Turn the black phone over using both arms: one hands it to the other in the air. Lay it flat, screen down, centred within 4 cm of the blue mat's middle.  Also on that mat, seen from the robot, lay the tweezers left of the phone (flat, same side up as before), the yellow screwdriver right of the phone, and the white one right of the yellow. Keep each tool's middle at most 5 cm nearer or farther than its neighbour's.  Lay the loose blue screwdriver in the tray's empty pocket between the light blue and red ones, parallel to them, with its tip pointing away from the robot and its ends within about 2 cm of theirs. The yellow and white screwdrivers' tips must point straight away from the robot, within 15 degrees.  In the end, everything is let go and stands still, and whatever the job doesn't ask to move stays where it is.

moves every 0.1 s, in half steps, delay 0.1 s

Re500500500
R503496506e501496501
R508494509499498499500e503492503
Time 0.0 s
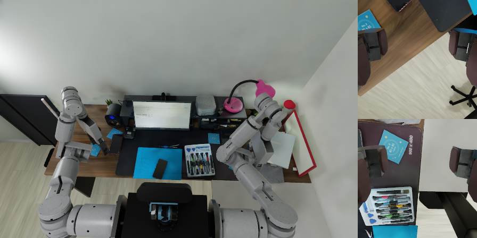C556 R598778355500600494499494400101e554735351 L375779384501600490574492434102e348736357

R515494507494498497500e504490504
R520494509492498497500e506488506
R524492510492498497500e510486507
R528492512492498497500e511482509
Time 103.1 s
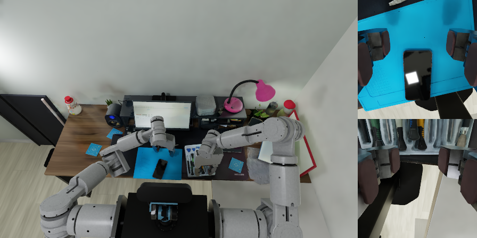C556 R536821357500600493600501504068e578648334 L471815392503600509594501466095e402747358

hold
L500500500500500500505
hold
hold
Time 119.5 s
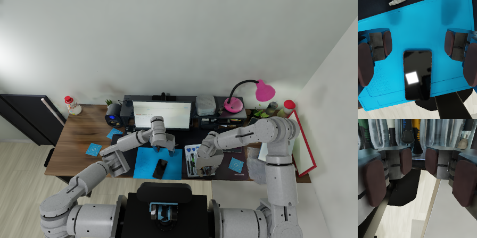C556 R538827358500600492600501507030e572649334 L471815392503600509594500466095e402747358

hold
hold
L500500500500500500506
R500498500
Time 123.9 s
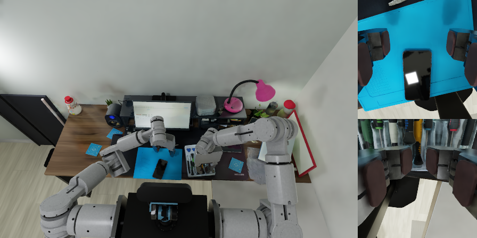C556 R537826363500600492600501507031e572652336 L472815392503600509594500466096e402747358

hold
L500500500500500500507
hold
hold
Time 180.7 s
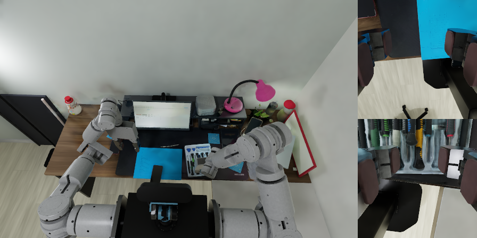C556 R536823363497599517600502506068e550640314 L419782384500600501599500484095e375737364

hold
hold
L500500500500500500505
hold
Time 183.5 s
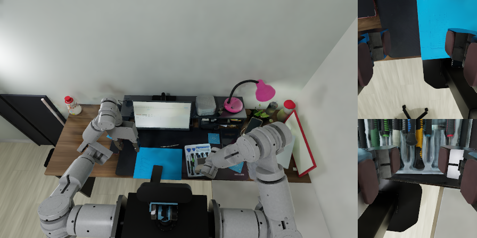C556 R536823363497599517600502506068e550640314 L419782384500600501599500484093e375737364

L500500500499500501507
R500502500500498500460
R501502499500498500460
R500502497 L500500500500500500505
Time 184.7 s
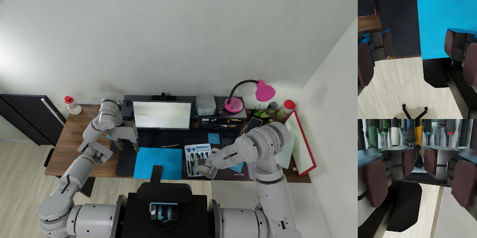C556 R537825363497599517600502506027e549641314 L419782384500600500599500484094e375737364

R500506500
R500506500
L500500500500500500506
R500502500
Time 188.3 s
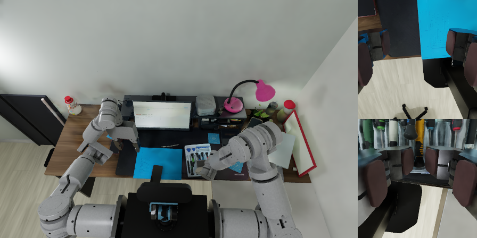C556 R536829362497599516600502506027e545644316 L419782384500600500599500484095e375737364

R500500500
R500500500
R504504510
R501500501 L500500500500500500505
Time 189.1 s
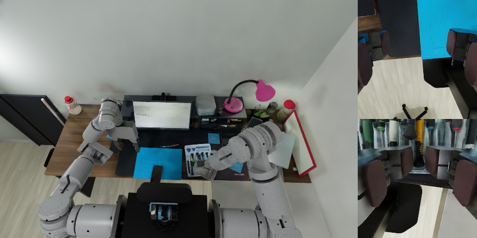C556 R536829362497599516600502506027e545644316 L419782384500600500599500484097e375737364

hold
L500500500500500500507
hold
hold
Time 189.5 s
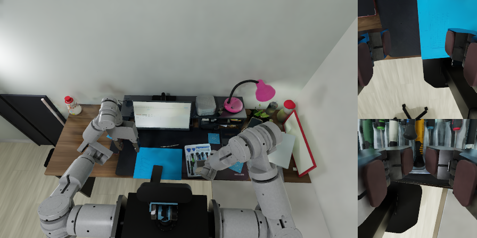C556 R536829362497599516600502506027e545644316 L419782384500600500599500484094e375737364

L500500500500500500505
hold
hold
hold
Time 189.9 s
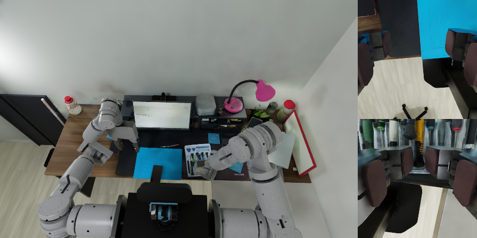C556 R536829362497599516600502506027e545644316 L419782384500600500599500484096e375737364

hold
hold
hold
hold
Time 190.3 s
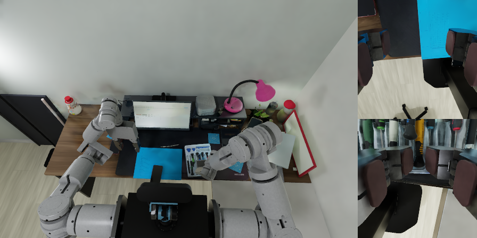C556 R536829362497599516600502506027e545644316 L419782384500600500599500484094e375737364

hold
hold
hold
L500500500500500500505
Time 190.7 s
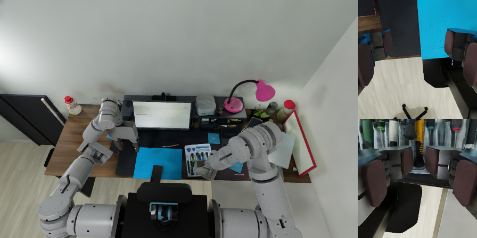C556 R536829362497599516600502506027e545644316 L419782384500600500599500484095e375737364

hold
hold
L500500500500500500507
hold
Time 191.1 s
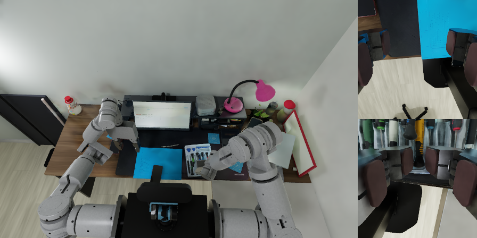C556 R536829362497599516600502506027e545644316 L419782384500600500599500484096e375737364

hold
L500500500500500500506
hold
hold
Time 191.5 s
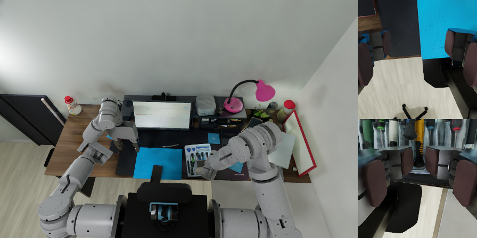C556 R536829362497599516600502506027e545644316 L419782384500600500599500484093e375737364

L500500500500500500506
hold
hold
hold
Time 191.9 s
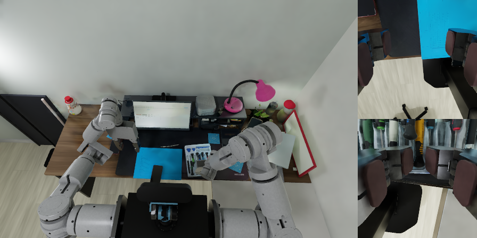C556 R536829362497599516600502506027e545644316 L419782384500600500599500484096e375737364

hold
hold
hold
hold
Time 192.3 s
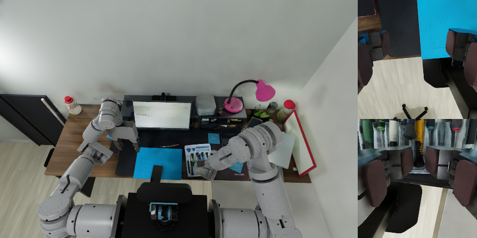C556 R536829362497599516600502506027e545644316 L419782384500600500599500484094e375737364

hold
hold
hold
L500500500500500500505
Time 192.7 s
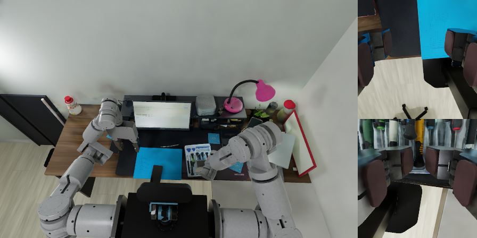C556 R536829362497599516600502506027e545644316 L419782384500600500599500484095e375737364

hold
hold
L500500500500500500507
hold
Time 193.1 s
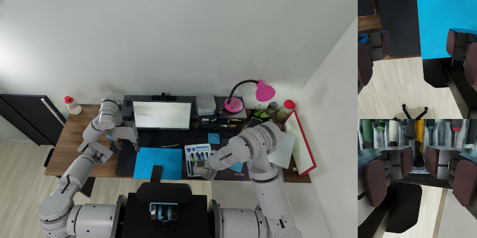C556 R536829362497599516600502506027e545644316 L419782384500600500599500484096e375737364

hold
L500500500500500500506
hold
hold
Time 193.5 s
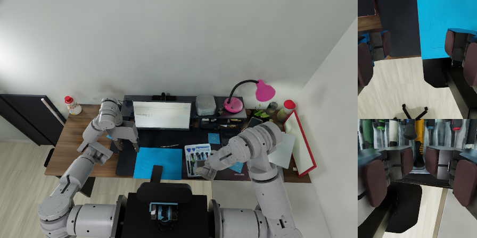C556 R536829362497599516600502506027e545644316 L419782384500600500599500484093e375737364

L500500500500500500506
hold
hold
R500500500500500500491
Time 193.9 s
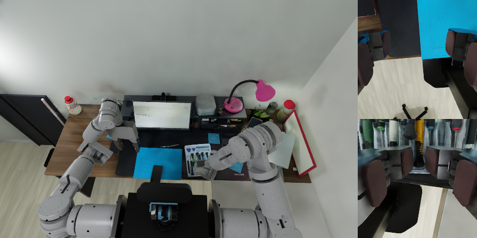C556 R536829362497599516600502506027e545644316 L419782384500600500599500484096e375737364

R500500500500500500491
hold
hold
hold
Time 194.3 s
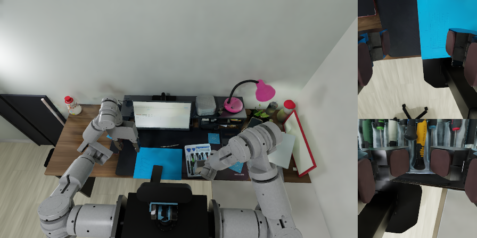C556 R536829362497599516600502506018e545644316 L419782384500600500599500484094e375737364

hold
hold
hold
L500500500500500500505
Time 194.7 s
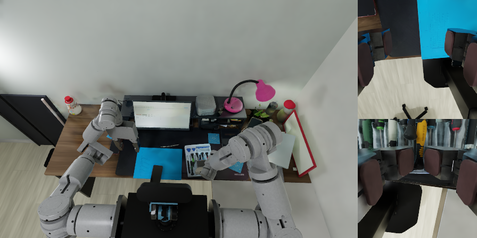C556 R536829362497599516600502506018e545644316 L419782384500600500599500484095e375737364

hold
hold
L500500500500500500507
hold
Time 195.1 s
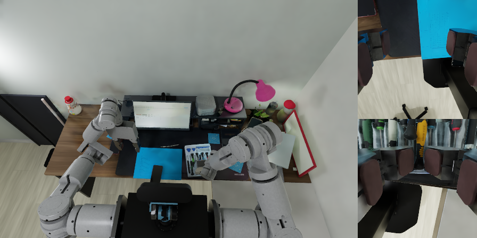C556 R536829362497599516600502506018e545644316 L419782384500600500599500484096e375737364

hold
L500500500500500500505
hold
hold
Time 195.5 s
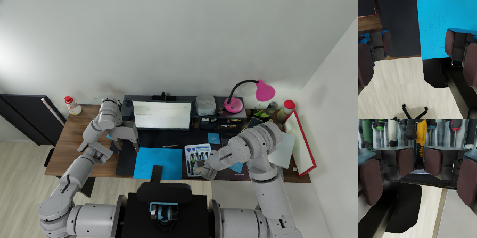C556 R536829362497599516600502506018e545644316 L419782384500600500599500484093e375737364

L500500500500500500505
hold
hold
hold
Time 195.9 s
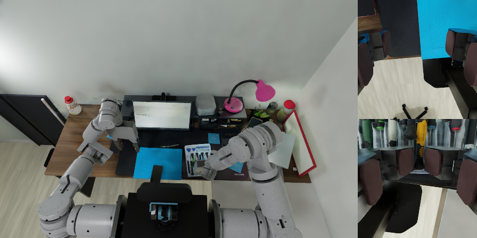C556 R536829362497599516600502506018e545644316 L419782384500600500599500484096e375737364

hold
hold
hold
hold
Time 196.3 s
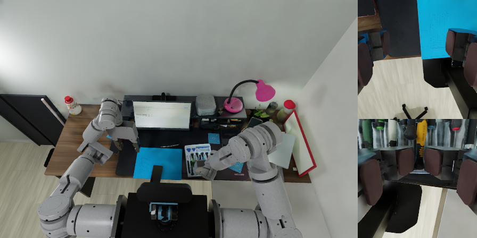C556 R536829362497599516600502506018e545644316 L419782384500600500599500484094e375737364

L500500500500500500505
hold
hold
L500500500500500500506
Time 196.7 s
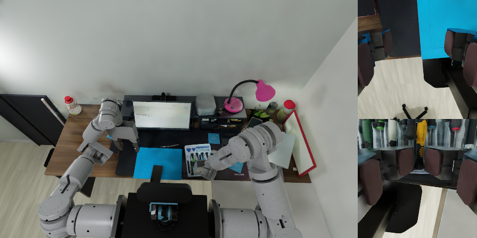C556 R536829362497599516600502506018e545644316 L419782384500600500599500484094e375737364

hold
hold
L500500500500500500506
hold
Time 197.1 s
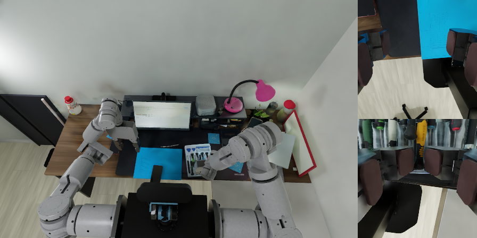C556 R536829362497599516600502506018e545644316 L419782384500600500599500484096e375737364

hold
L499500499500500500507
hold
hold
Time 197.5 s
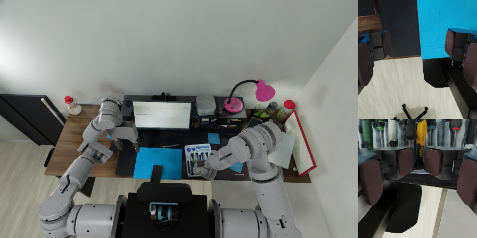C556 R536829362497599516600502506018e545644316 L419782384500600500599500484094e375737364

L500500500500500500505
hold
hold
hold
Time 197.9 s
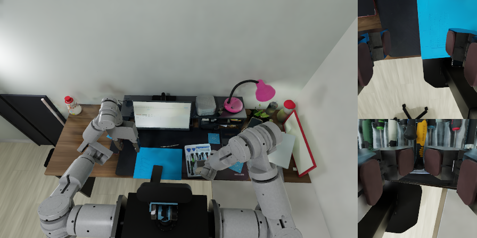C556 R536829362497599516600502506018e545644316 L419782384500600500599500484096e375737364

hold
hold
hold
hold
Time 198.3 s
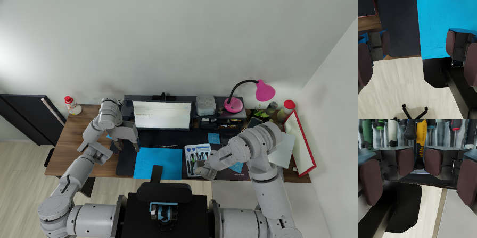C556 R536829362497599516600502506018e545644316 L419782384500600500599500484094e375737364

L500500500500500500505
R499496501
R501494501
R500492500 L500500500500500500506
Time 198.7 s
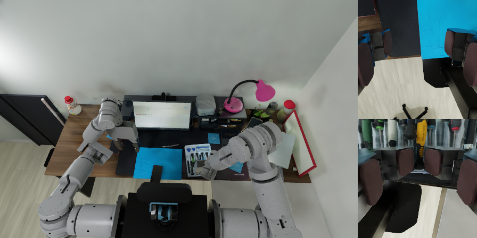C556 R536829362497599516600502506018e545644316 L419782384500600500599500484092e375737364

R500490500
R499490501
R501490501 L500500500500500500506
R503488500500502500500
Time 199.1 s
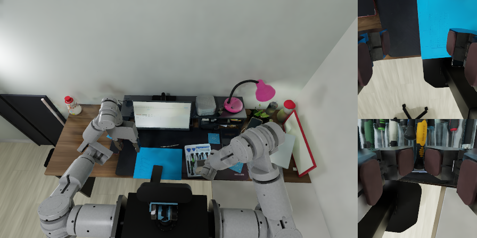C556 R536827362498599516600501506018e546643315 L419782384500600500599500484096e375737364

R503488500
R501486501 L500500500500500500506
R501484501
R501480501
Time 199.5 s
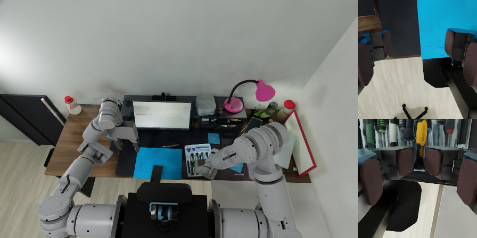C556 R537825362498599516600501505018e548641313 L419782384500600500599500484093e375737364

R500478500 L500500500500500500505
R499480501
R499480501
R499488501
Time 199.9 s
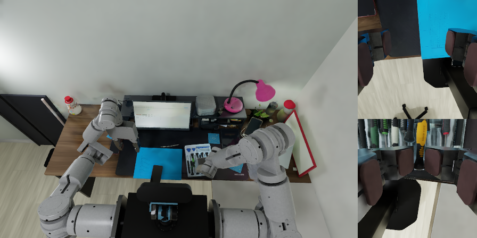C556 R537820362498599516600501505018e551638312 L419782384500600500599500484095e375737364

R499496501
hold
hold
hold
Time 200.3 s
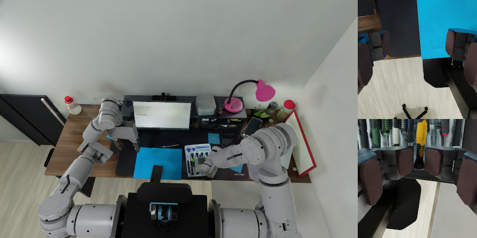C556 R537819362498599516600501505018e552637311 L419782384500600500599500484094e375737364

L500500500500500500505
hold
hold
L500500500500500500506
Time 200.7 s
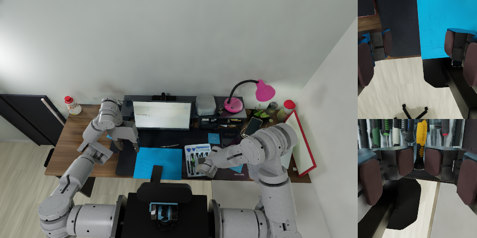C556 R537819362498599517600501505018e552637311 L419782384500600500599500484094e375737364

hold
hold
L500502500500500500506
hold
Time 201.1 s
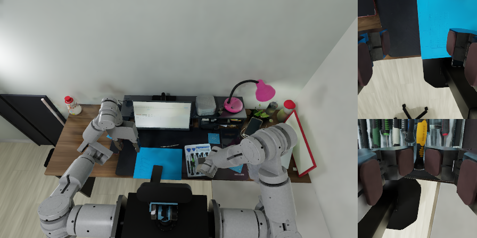C556 R537819362498599517600501505018e552637311 L419782384500600500599500484096e375737364

hold
L500500500500500500506
hold
hold
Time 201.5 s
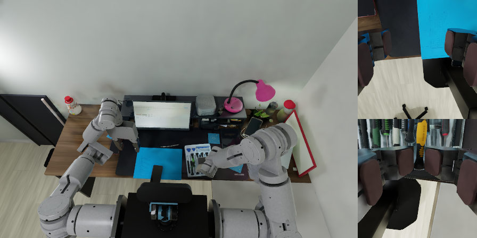C556 R537819362498599517600501505018e552637311 L419782384500600500599500484093e375737364

L500500500500500500505
hold
hold
hold
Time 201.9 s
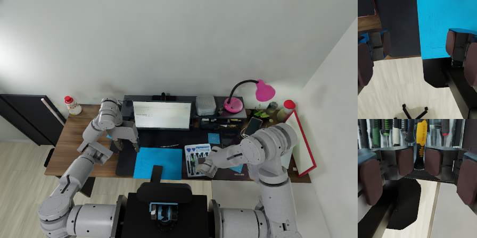C556 R537819362498599517600501505018e552637311 L419782384500600500599500484096e375737364

hold
hold
hold
hold
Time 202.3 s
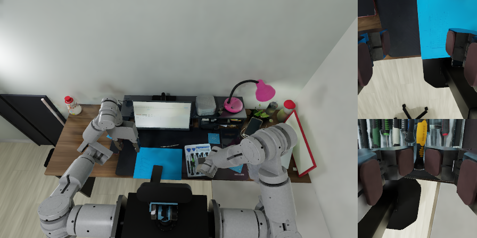C556 R537819362498599517600501505018e552637311 L419782384500600500599500484094e375737364

L500500500500500500505
hold
hold
L500500500500500500506
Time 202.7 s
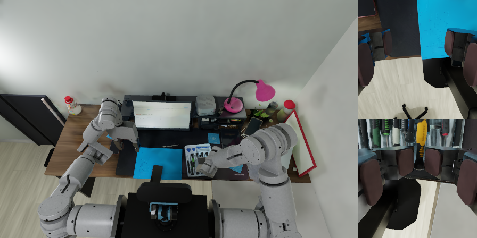C556 R537819362498599517600501505018e552637311 L419782384500600500599500484095e375737364

hold
hold
L500500500500500500507
hold
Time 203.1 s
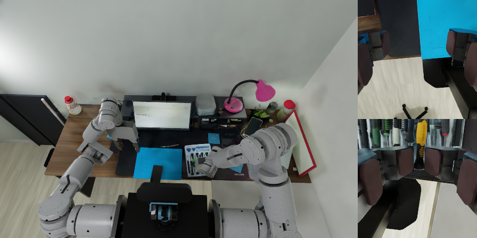C556 R537819362498599517600501505018e552637311 L419782384500600500599500484096e375737364

hold
L500500500500500500505
hold
hold
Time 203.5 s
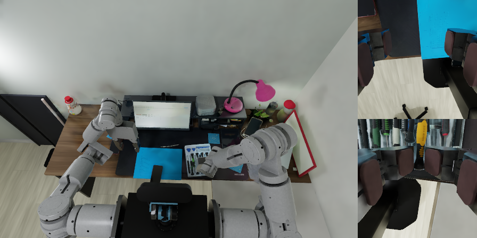C556 R537819362498599517600501505018e552637311 L419782384500600500599500484093e375737364

L500500500500500500505
hold
hold
hold
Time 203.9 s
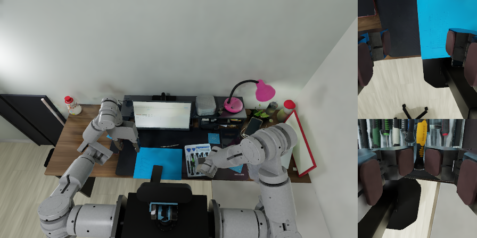C556 R537819362498599517600501505018e552637311 L419782384500600500599500484096e375737364

hold
hold
hold
hold
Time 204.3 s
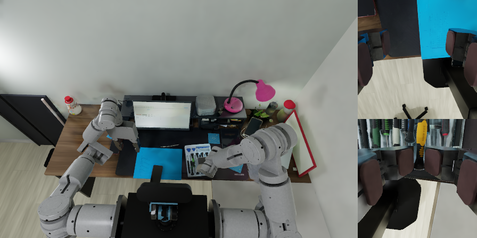C556 R537819362498599517600501505018e552637311 L419782384500600500599500484094e375737364

L500500500500500500505
hold
hold
L500500500500500500506
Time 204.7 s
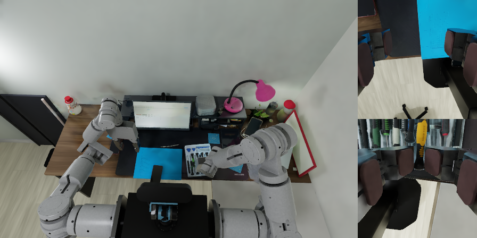C556 R537819362498599517600501505018e552637311 L419782384500600500599500484095e375737364

hold
hold
L500500500500500500507
hold
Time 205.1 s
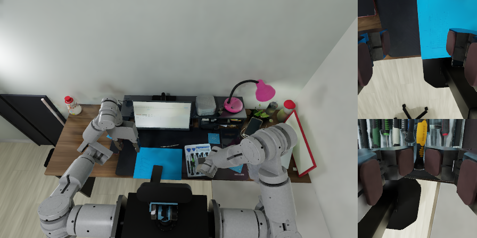C556 R537819362498599517600501505018e552637311 L419782384500600500599500484096e375737364

hold
L500500500500500500506
hold
hold
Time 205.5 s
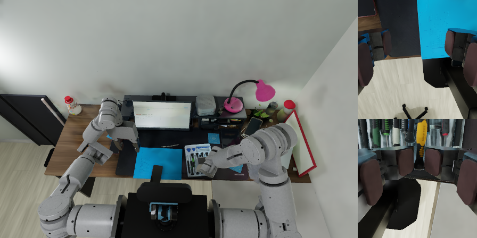C556 R537819362498599517600501505018e552637311 L419782384500600500599500484094e375737364

hold
hold
hold
hold
